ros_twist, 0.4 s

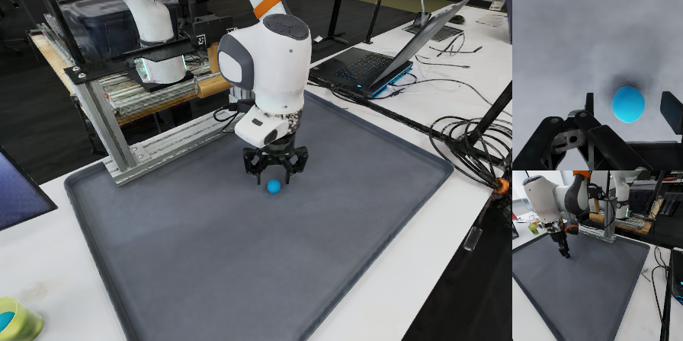R 646 -57 32, -1 1 -100, 64 77 0, 66. Camera 920 -361 487, -52 47 -72, 66 75 1

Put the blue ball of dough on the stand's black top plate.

twist: {linear: {x: 0.000, y: 0.000, z: -0.009}, angular: {x: 0.00, y: 0.00, z: 0.00}}
gripper: {position: 0.066}
